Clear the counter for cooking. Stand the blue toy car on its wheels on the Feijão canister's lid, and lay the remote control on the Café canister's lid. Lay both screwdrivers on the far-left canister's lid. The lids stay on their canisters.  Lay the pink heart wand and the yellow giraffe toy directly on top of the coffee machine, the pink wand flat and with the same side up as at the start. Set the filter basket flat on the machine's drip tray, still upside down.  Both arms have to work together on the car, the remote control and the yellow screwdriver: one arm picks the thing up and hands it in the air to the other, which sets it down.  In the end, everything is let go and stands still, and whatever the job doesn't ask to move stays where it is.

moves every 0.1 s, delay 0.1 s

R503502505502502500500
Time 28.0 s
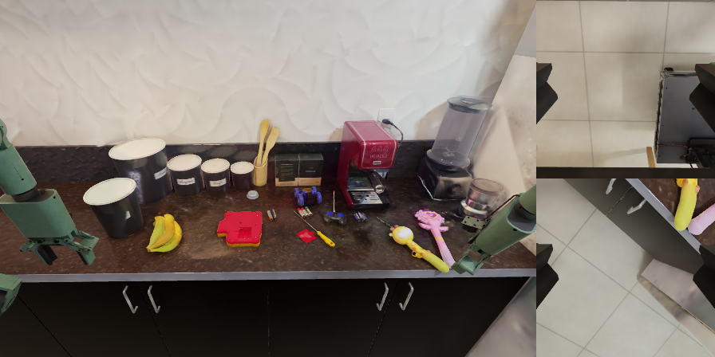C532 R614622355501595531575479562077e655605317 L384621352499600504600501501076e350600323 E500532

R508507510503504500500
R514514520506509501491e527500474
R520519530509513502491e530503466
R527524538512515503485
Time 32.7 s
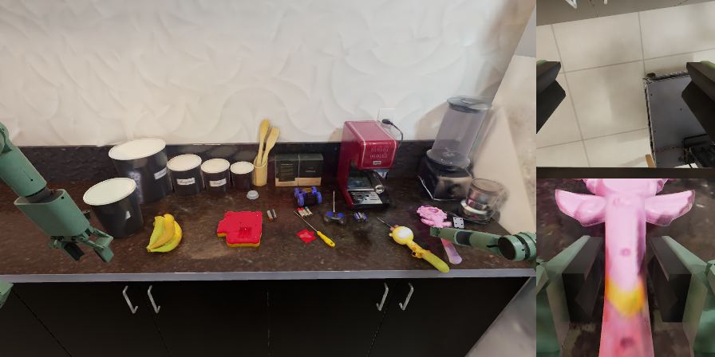C532 R652662421516560578598500480028e652631281 L397623357515598509597487482068e348600321 E500532

R498450510498489500490 L559503515506522487489
R497449511497488500490 L559501514506521488493
R497448512498487501490 L560499513507521489488
R497448511498486501490 L560499511508521490493
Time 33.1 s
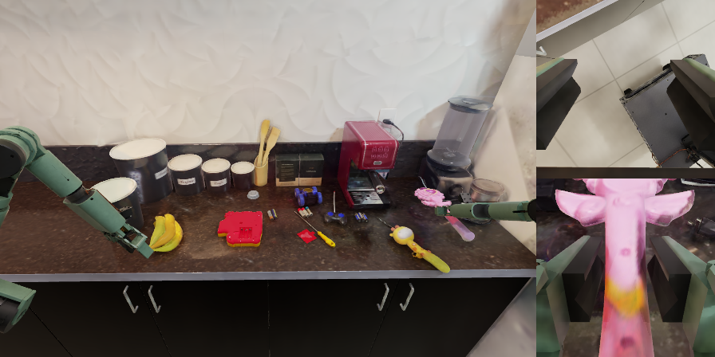C532 R650641425502563577600499498028e662619290 L422625364537593509582473449053e356606323 E500532

R497448510499486501490 L561498511508521490488
R497447510500486502490 L561498511508521490492
R496448509500486502490 L560498511509520490491
R495447509501486502490 L560498510510519490500
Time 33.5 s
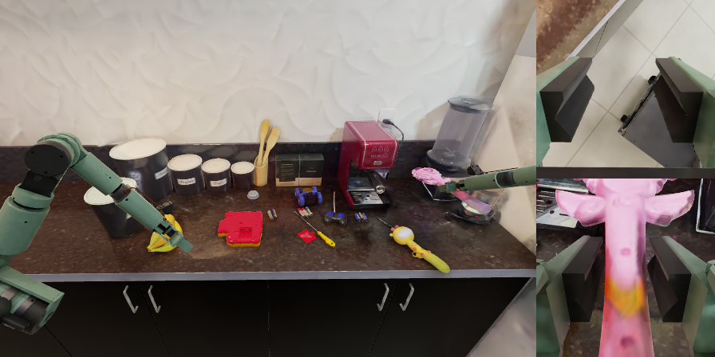C532 R648619429484565574598501520028e669606301 L449624370553585506555471422038e368609326 E500532

R493448509502485502490 L561497509511519491500
R492448510502485502490 L561497509511519491500
R490450511502485501490 L560497509512519491500
R487451512503486501490 L560497509513518491500
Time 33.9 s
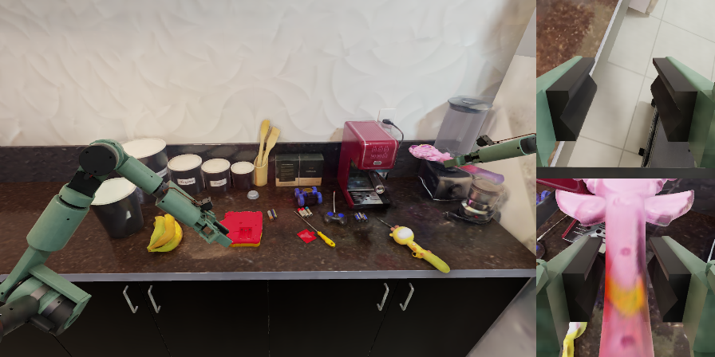C532 R644595433464562569589502546028e668591315 L478623375567574502521484404035e383610329 E500532

R488459511503488502490 L553497508511515492500
R489467509503490501490 L546497506510513494500
R493478506502494501490 L531498504507508496500
R496486504502497501490 L518498502504504497500
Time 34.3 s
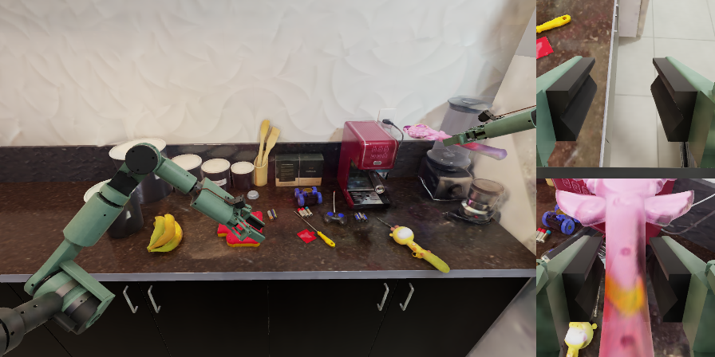C532 R640582437453559566582501558028e665581324 L496622378573568500502497400035e392609331 E500532

R498494502 L508499501502502499500
hold
hold
hold
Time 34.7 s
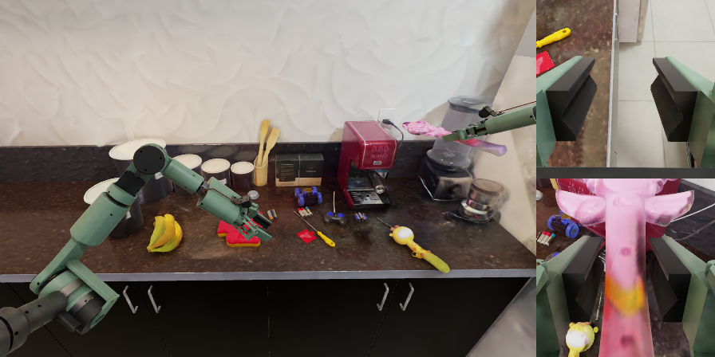C532 R640580437452559565581501559028e664580325 L499622378574567500500500400035e394609331 E500532

hold
B504503500
B508506499
B512508498
B515511498
B516512498
B516512498
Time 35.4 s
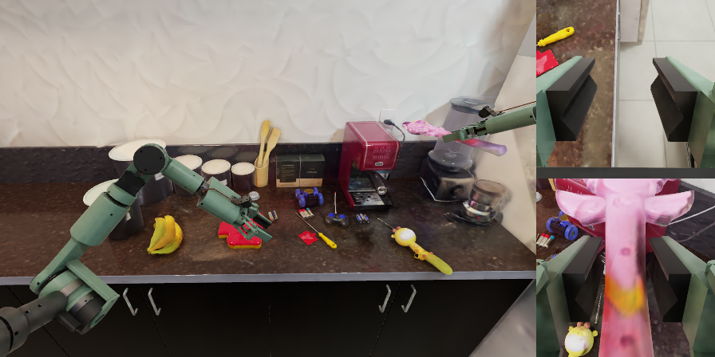C532 R640582433452559565581501559028e664581320 L499624374574567499499500400035e394611328 E500532

B516512498
B516512498
B517512498
B517512498
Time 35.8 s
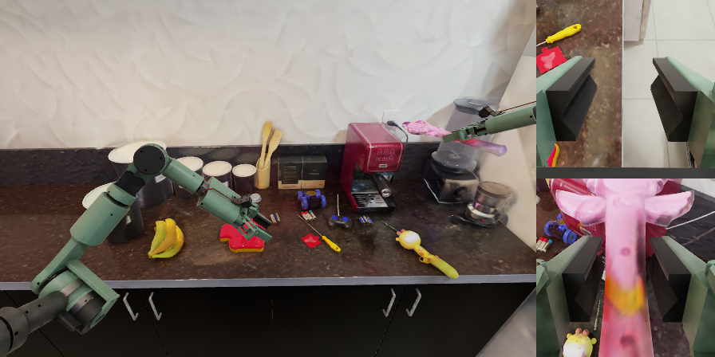C531 R634580435452559566581501558028e657580322 L493622377574567499499500400035e388609331 E500532

B517512497
B516513497
B516513498
B516513498
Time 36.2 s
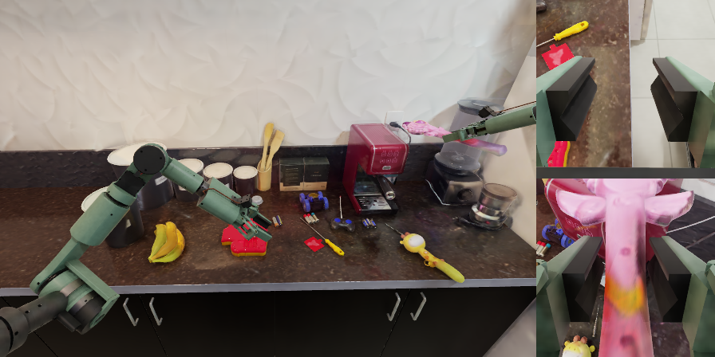C532 R635579436451559565580501560028e661579325 L495621376574567500501500400035e391608328 E500532

B516512498
B516512498
B516512498
B516512497
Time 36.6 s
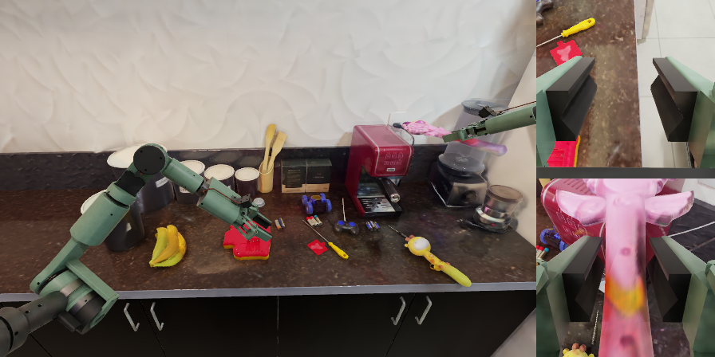C531 R638579442450559564579501561028e665579330 L499621380574567501502500400035e395608331 E500532

B517512497
B517512497
B517512498
B516513498
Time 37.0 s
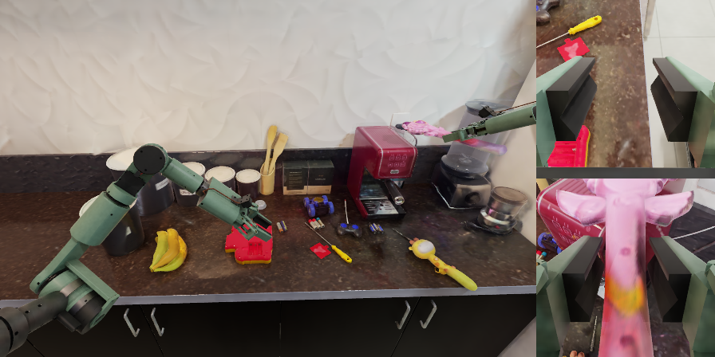C531 R635580439451559565580501560028e661580327 L495622379574567500501500400035e391609330 E500532

B516513498
B516513498
B516512498
B516512498
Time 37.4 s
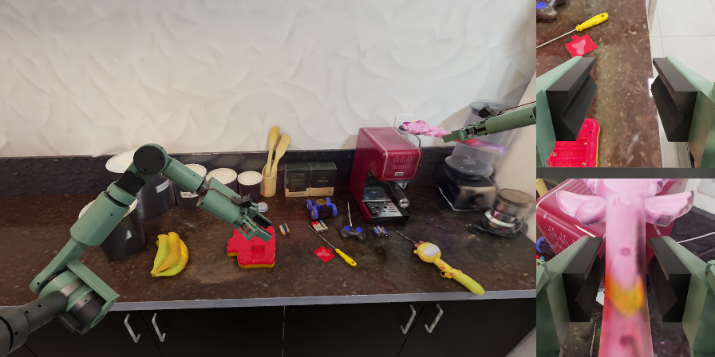C532 R639578439452559565581501559028e663578327 L498620381574567499499500400035e393607334 E500532

B516512497
B516512497
B517512498
B517512498
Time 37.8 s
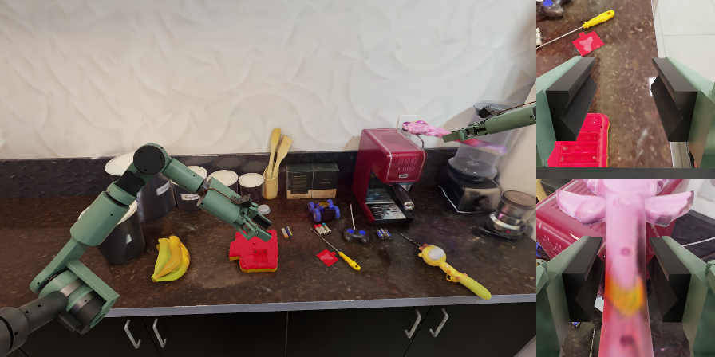C533 R634582436452559565581501559028e659581324 L494624378574567500500500400035e389611331 E500532

B517512498
B516513497
B516513498
B516513498
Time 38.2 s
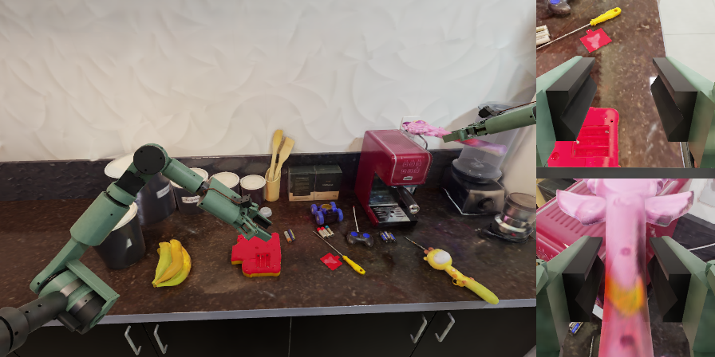C531 R641580435452559565581501559028e665579323 L501622378574567499499500400035e396609331 E500532

B516512497
B516512497
B516512497
B516512498
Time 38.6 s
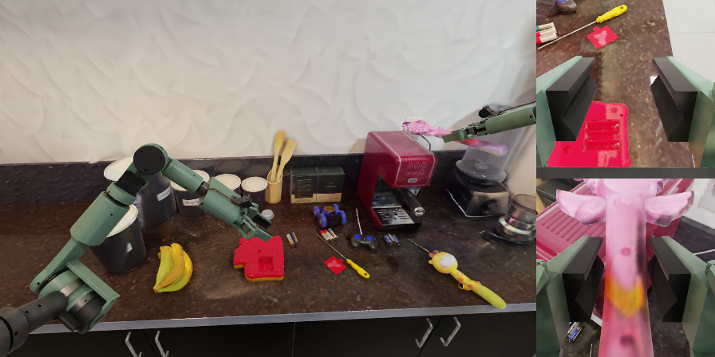C532 R639581432452559565581501559028e664580320 L499622374574567500500500400035e394610326 E500532

B516512498
B517512498
B517513498
B517513498
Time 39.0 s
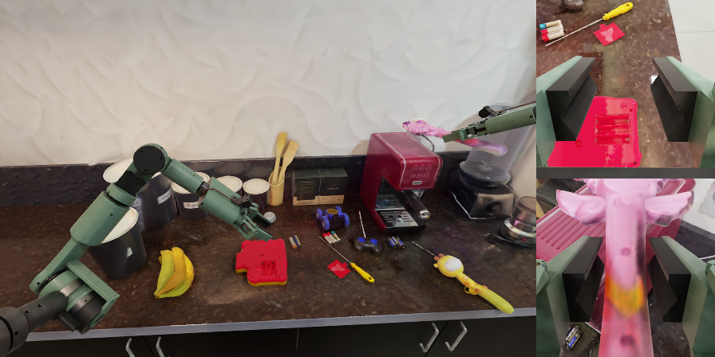C532 R637578439452559565581501559028e662577327 L497619380574567500500500400035e392607333 E500532

B516513497
B516512497
B516512498
B516512498
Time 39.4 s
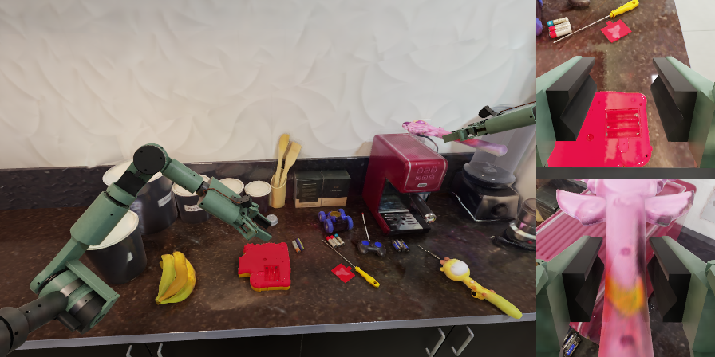C532 R642583436452559565581501559028e666583324 L501625377574567500500500400035e396612329 E500532

B516512497
B516512498
B516512498
B516512498
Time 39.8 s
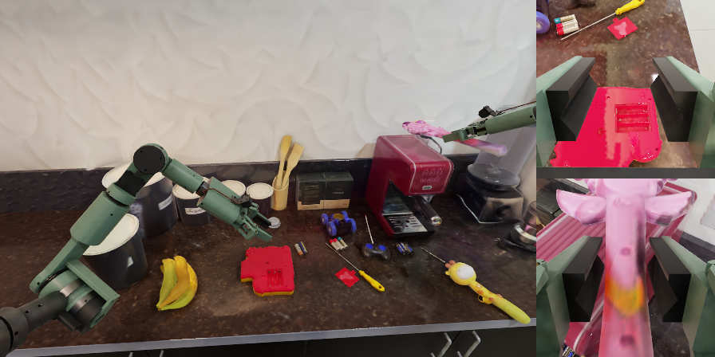C532 R638581434452559565581501559028e662580322 L498622375574567500500500400035e393610328 E500532

B517513498
B517513497
B517513497
B516513498
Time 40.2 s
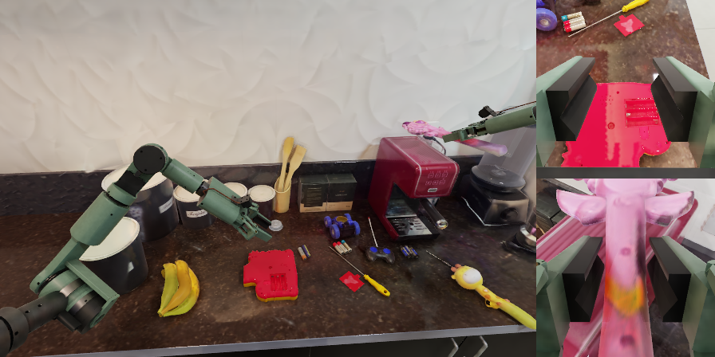C531 R638577438452559565581501559028e663577326 L498619379574567500500500400035e393607332 E500532

B516512498
B516512498
B516512497
B516512497
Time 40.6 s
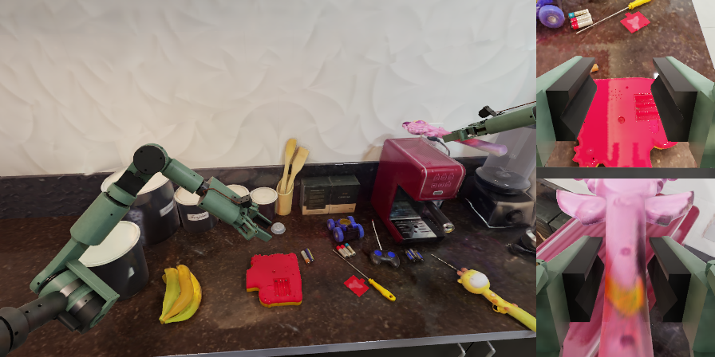C531 R638577439451559565580501560028e664577327 L498619379574567500501500400035e394606331 E500532

B516512497
B516512498
B516512498
B512510498
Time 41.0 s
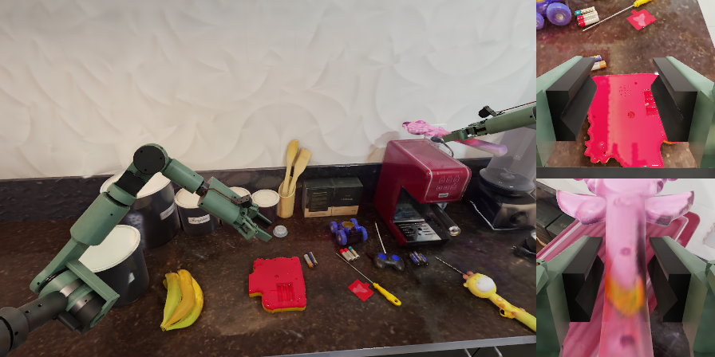C532 R638578438452559565581501559028e662578325 L498620379574567500500500400035e393607332 E500532

B508507499
B505504499
hold
hold
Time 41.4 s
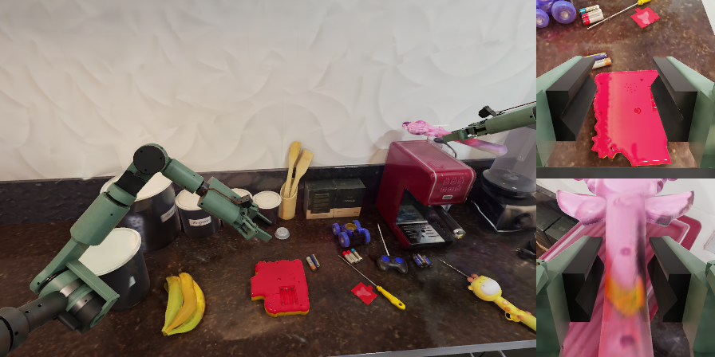C532 R638578437451559565580501559028e663578325 L498620378574567500500500400035e393608330 E500532

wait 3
R500505502
R501511503
R501519505499499500490
R501527507
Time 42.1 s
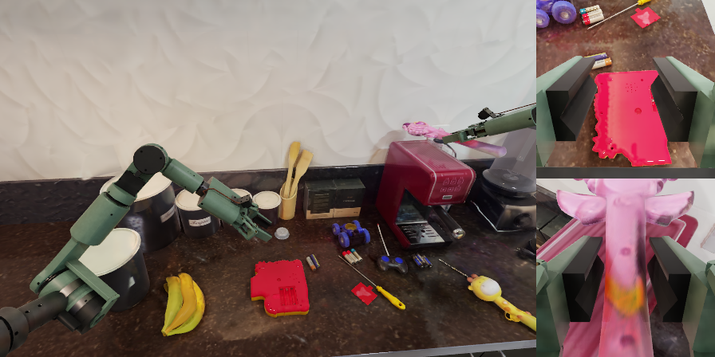C532 R639581438452559565580500559028e663579324 L498620377574567500500500400035e393608330 E500532

R500521505
R500514502
R500507501500500500517
R500501500500500500517
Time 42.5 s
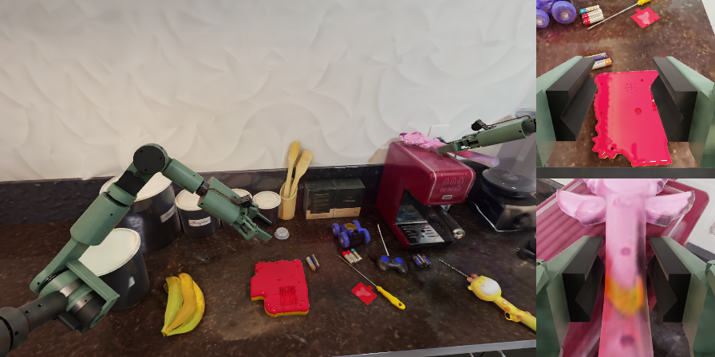C532 R639590440452559564580501560028e662582324 L498620377574567500500500400035e393608330 E500532

R500499500500500500515
R500500500500500500506
hold
hold
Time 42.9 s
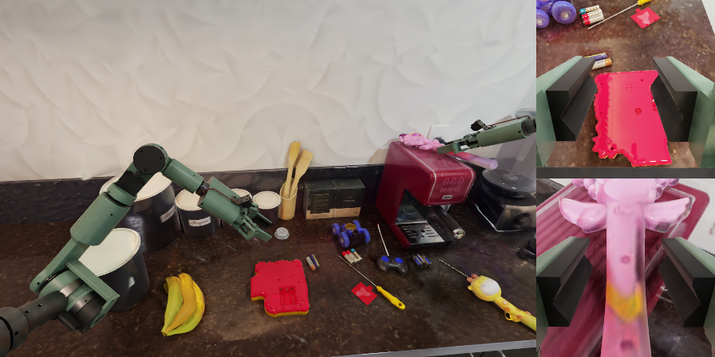C532 R639589440451559564580501560043e662582324 L498620377574567500500500400035e393608330 E500532

R502494497
R504488495
R507476486
R510466477501499500500
R506479459503496498500
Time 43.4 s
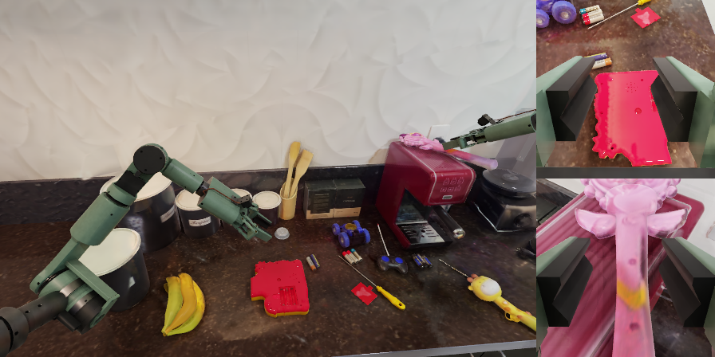C532 R640582435451559564580501561043e665581322 L498620377574567500500500400035e393608330 E500532

R500496443503493497500
R501514439501493497500
R503522440500494497500
R507532445499496498500
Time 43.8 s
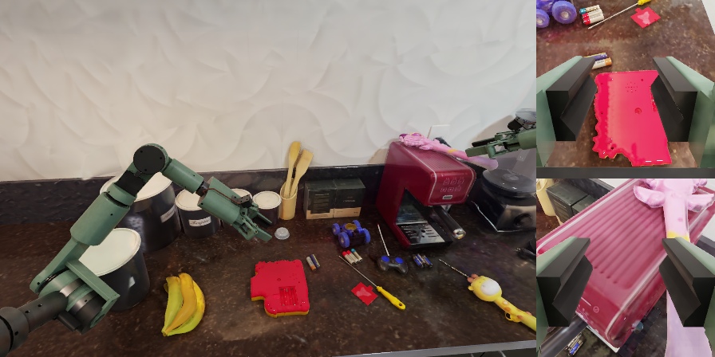C532 R641580412447558562573495568043e674586307 L498620377574567500500500400035e393608330 E500532

R511538449498497499500
R513545454497498500500
R515548458497499501500
R515550459
